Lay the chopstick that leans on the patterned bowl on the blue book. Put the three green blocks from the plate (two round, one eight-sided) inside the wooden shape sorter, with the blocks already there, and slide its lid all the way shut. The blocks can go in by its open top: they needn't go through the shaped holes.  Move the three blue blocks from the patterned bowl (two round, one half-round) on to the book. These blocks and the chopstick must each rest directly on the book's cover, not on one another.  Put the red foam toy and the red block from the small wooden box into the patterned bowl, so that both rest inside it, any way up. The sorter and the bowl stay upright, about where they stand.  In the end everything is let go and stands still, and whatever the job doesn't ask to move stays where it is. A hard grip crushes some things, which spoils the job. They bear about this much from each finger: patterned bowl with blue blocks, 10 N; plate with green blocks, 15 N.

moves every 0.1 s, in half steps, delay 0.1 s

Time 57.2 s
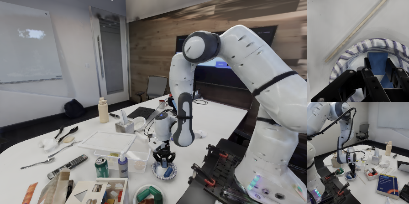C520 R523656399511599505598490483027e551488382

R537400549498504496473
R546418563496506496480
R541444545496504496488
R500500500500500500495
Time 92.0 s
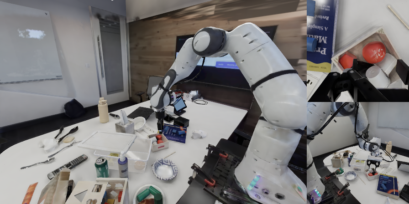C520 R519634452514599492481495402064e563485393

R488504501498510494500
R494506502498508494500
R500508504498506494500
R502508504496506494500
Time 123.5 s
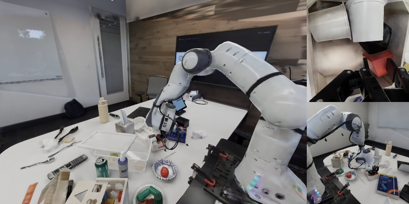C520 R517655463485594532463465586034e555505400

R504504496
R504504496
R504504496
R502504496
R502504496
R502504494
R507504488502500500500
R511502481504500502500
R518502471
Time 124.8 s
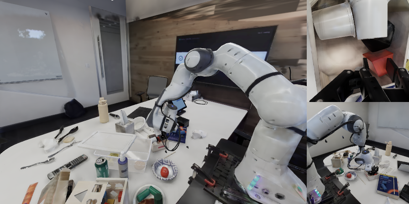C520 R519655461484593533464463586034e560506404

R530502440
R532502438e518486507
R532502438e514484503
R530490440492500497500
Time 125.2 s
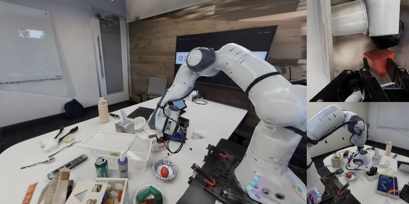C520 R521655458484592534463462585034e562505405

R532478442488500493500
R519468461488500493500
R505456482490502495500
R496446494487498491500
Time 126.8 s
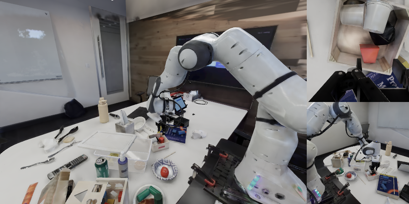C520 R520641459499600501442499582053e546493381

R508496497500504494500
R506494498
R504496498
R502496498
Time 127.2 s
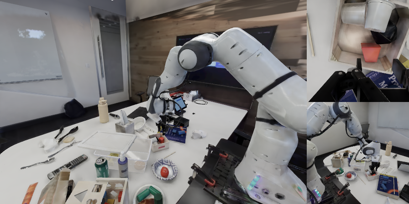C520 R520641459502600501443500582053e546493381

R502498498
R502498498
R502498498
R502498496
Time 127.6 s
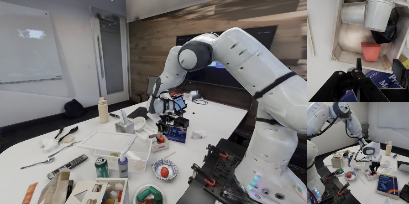C520 R520641459502600502444500583053e546493380

R502498496
R502498496
R502498496
R502498496
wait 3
R498496498
R498496500
R496514506504500502500
R495530512506500502500
R495532512506500500500
R495544512
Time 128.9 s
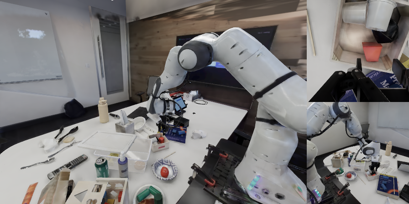C520 R521642458503600502444500583053e546494380

R497550512
R497552514
R495552516
R493542520
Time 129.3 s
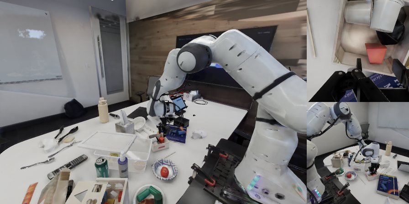C520 R522646457504600502443501582053e545496381

R491538519
R491536517504502504500
R491538513502502502500
R491540513
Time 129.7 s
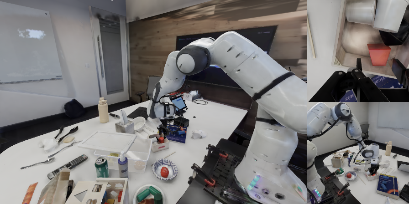C520 R523648457505600502443501582053e544498382

R491538513
R489534513
R489528515
R487524517
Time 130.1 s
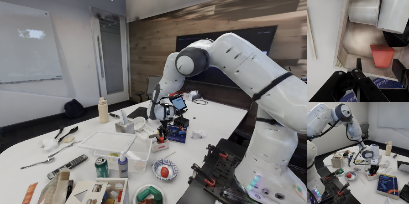C520 R524650456505600501443502582053e544499382

R487522519504502504500
R487522519504502504500
R487522519504502504500
R489522515
R493518512
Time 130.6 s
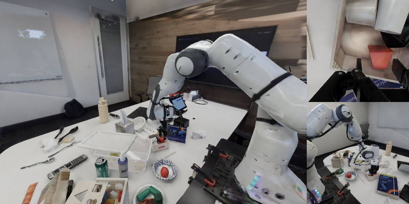C520 R523651458504600502443501583053e544500383

R496512506
R496504502
R496498500
R498494498
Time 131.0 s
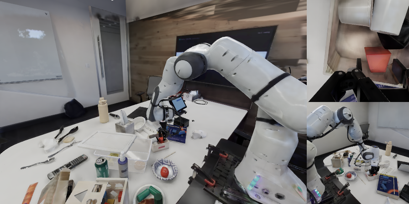C520 R522654458504600503444500583053e543502384

R500494498
R502494496
R502494496
R502494496
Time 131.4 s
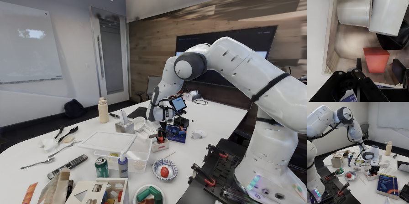C520 R522654459504600503444499583053e543503384

R502494496
R502494496
R502494496
R502500498
R500506500
R500510500
R502516500
R502522498
R502522496
R504522498
R504520500
R504516502
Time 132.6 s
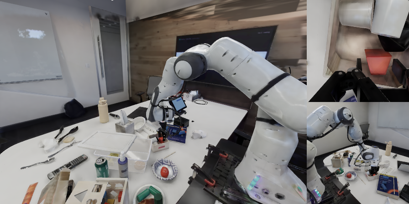C520 R522654458504600502444500583053e543503384

R502516504
R502514504
R502514504
R500510504500500500460
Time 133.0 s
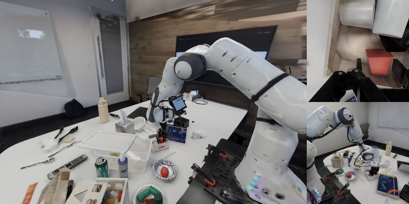C520 R522655458504600503444500583053e543503384

R498506504500500500460
R494502506500500500460
R494500504500500502462
R498500502500500500464
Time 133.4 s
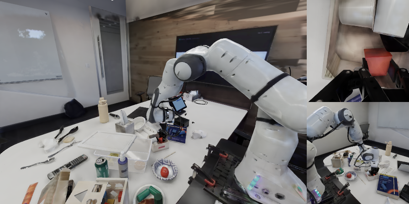C520 R522656458504600503444500583036e543504385

R500500500500500500464
R500500500500500500464
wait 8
R505480492496500498490
R509460485
R510430473494498498490
R513398461494496498490
R513376421494488500490
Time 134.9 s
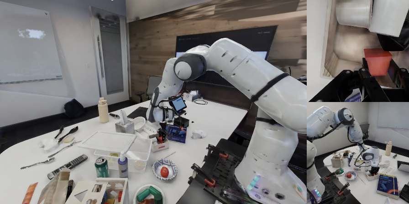C520 R521654459503600503444499583036e544502384

R514366385494482502490
R519394391494484500490
R522398377496480500490
R525400369500474502490
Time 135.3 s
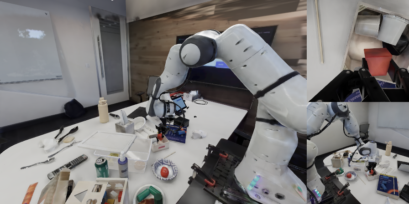C520 R519640449500600502439499579036e547489377

R529408370500474502490
R529416370498474502490
R528422376498476502490
R529438404498480502490
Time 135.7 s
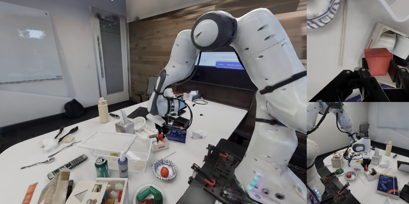C520 R519630431498600502429498570036e553476368

R528448406498480502490
R529456404498478500490
R527462394500474500490
R522466407500478500490
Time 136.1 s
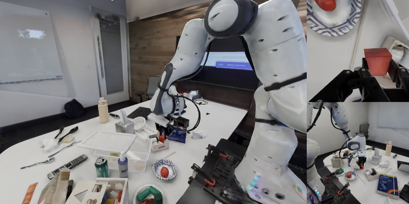C520 R520625422497600501424497565036e558470363

R520484405500476500490
R522502405500472500490
R525516401500468498490
R523514421500476498490
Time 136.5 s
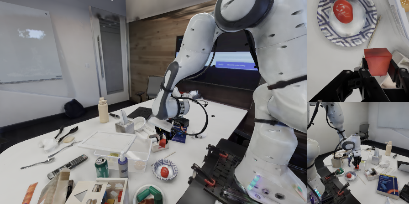C520 R521625409497600501416497555036e560467359

R522526443500482500490
R518536465500484500490
R520544477500486500490
R519548483500488498490
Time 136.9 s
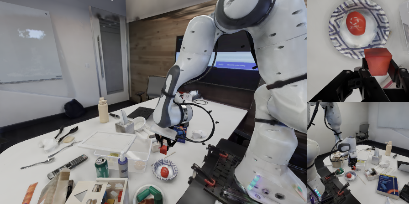C520 R522630400497600500410497544036e559468360

R517544487500490498490
R511534491500494498490
R507526492
R506522494500496498490
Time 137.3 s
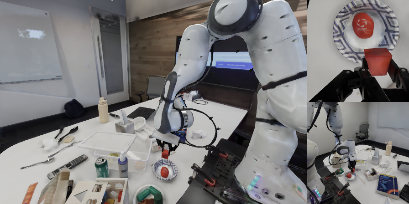C520 R523635398498600500409498541036e556471364

R508520495
R510520495498496498490
R512520495
R512518495
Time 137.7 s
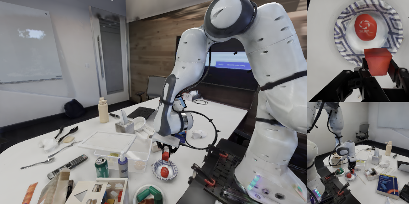C520 R524638397498600499408499540036e555473366

R510514497
R506508498
R504504498
R504502498
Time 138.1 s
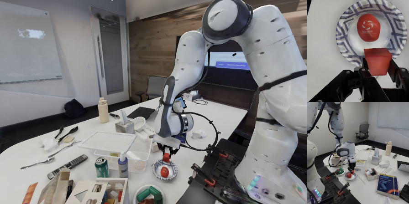C520 R525640397499600499408499539036e555474367

R504502498
R504502498
R506502498
R504500498
R504500498
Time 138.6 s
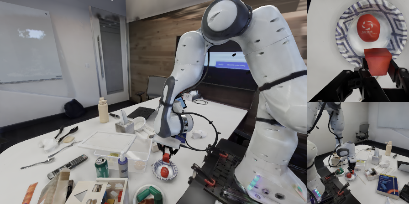C520 R525640397499600499408499539036e554475368

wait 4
R498512506502498500490
R493526516502498502490
R495542514
R493554514
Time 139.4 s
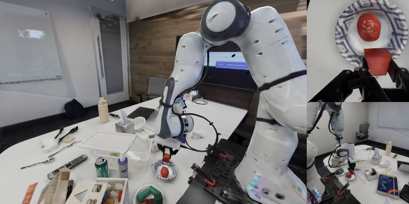C520 R525641397498600500408498538036e554476369

R493546512
R491546507
R490542505
R488538503
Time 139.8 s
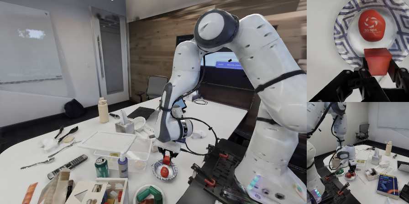C520 R526647398498600500408498539036e552481375

R488532503
R492526503
R494524502
R496522502498500500490
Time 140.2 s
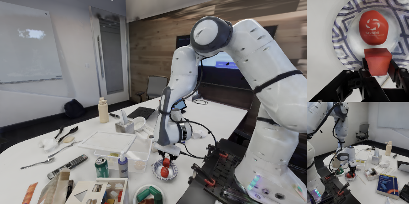C520 R526651397498600500408499539036e550485377

R498524500
R496520502498500498490
R494516502e490514501
R492510503
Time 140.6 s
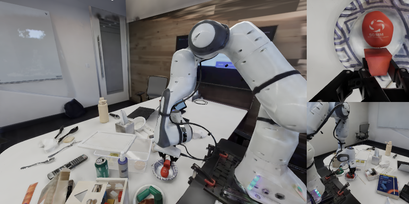C520 R527653397499600499408499539036e550486379

R492508505
R492506505
R492506505
R494506504
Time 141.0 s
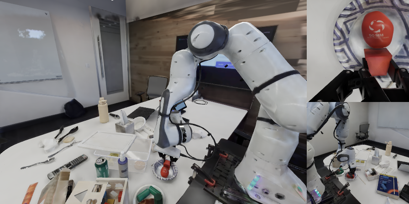C520 R527654397499600499408499539036e549487379

R496504504
hold
hold
hold
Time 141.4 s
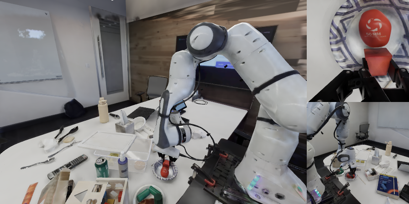C520 R526655398499600500408499538036e549488379

R500498496
hold
hold
hold
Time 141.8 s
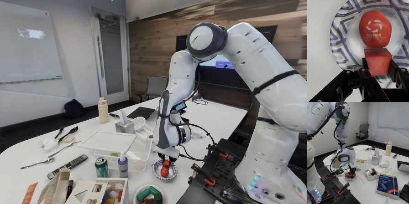C520 R526655397500600499408500539036e548488379

hold
R500498500500500500514
R500498500500500500510
R500498500500500500510
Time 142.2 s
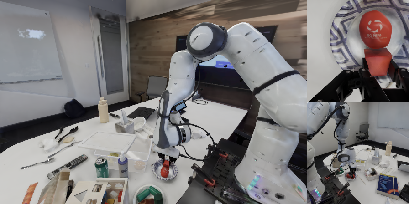C520 R526655397500600499408500539040e548488379

hold
hold
hold
hold
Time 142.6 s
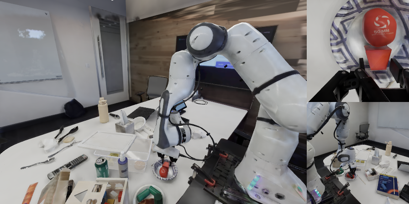C520 R526655397500600499408500539046e548488379

hold
hold
hold
hold
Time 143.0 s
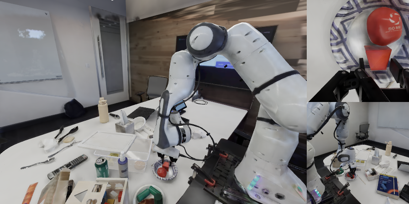C520 R526655397500600499408500539046e548488378

R506478494498500498500
R515460491
R506440468494490500500
R498424444490482501500
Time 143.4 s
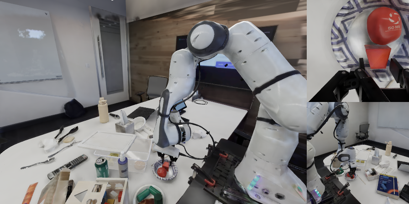C520 R526653397500600498408501538046e549486377

R489430419486472503520
R486442409484466505520
R490458415484466505517
R490468413484466505507
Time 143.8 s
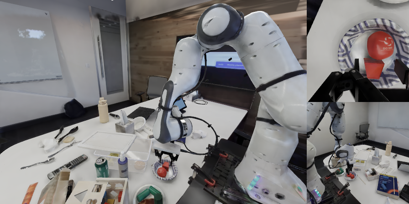C520 R522644385499599490403502526066e553477371

R488474413482464505500
R489476423484466505500
R485476421482466503500
R483474421482464503500
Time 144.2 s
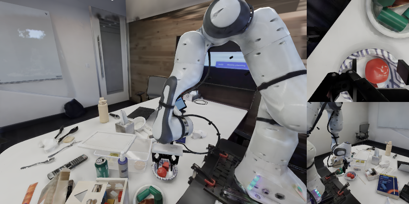C520 R520642374501598482401503512067e555474369

R483476425484466503500
R481476431486470503500
R482480441488472503500
R481484449488476503500
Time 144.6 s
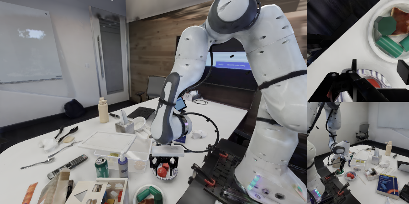C520 R517638362505596474400504496067e556472366

R481486459490480503500
R482490469492484503500
R482492475494486506500
R481494479496488506500
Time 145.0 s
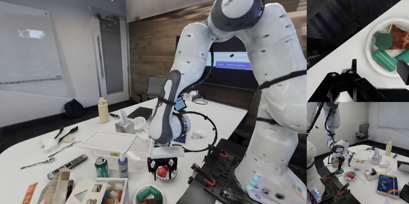C520 R516637357506595470401503489067e557471365

R479494481496488506500
R479494483496490506500
R477494482496490506500
R479496485496492506500
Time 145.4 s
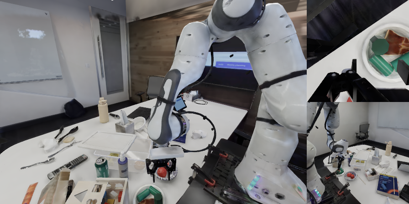C520 R514636354507595469401502485067e557471365

R483498489496492504500
R486498493498494504500
R490500495498496504500
R492500497
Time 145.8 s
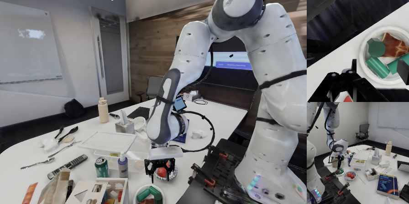C520 R513636353507595468401501484067e557471364

R492500497
R492500497
R494502500
R496502500
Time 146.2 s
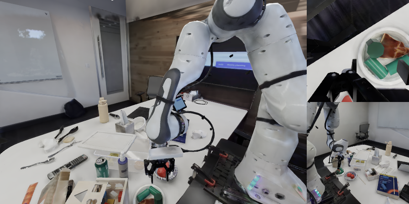C520 R512636353506595468402500482067e557471365

hold
R498504500
R498504500
R500504500
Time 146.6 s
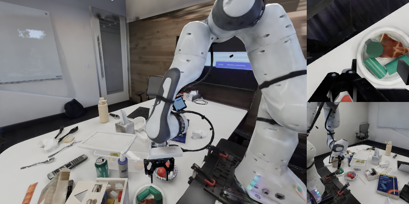C520 R512635353506594468402500482067e557471365

R500504500
R500504500
R498504500
hold
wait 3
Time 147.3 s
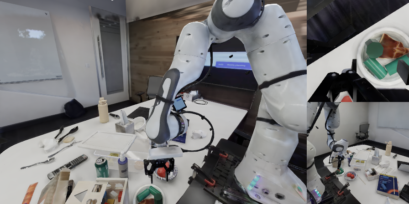C520 R512636353506594467402500482067e557472365

hold
hold
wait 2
R493518491502504502500
R485534485502508504500
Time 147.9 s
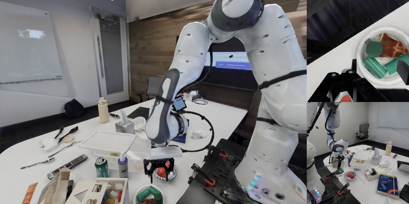C520 R512636353505594468402499483067e556472366

R488556477502512504500
R494566474502512502500
R497568478500512500500
R499550486500508500500
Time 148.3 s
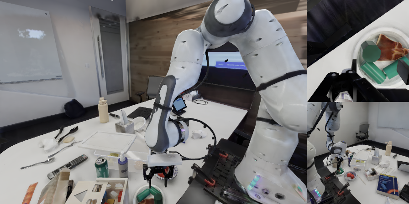C520 R511643349502595470401498488067e551478368

R497542490
R496532494
R496528494
R496524494
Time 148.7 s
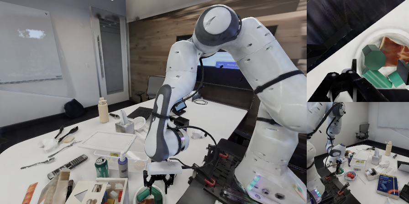C520 R511649348501595470401498490067e547483370

R500520494498502498500
R502518496
R504516496
R506516496
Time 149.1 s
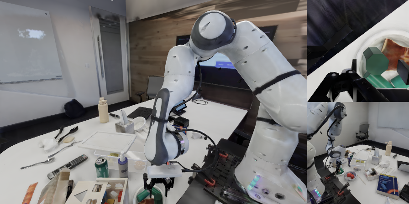C520 R511652347502595469400499491067e546486371

R506514498500500498500
R504510498
R500506500
hold
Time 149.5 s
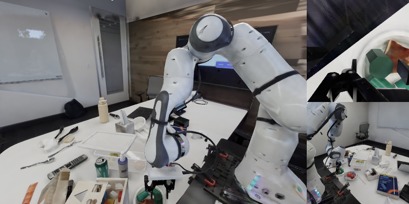C520 R513654346503595469400500491067e545488372

hold
hold
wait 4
R502500502500500500460
R500500502500500500460
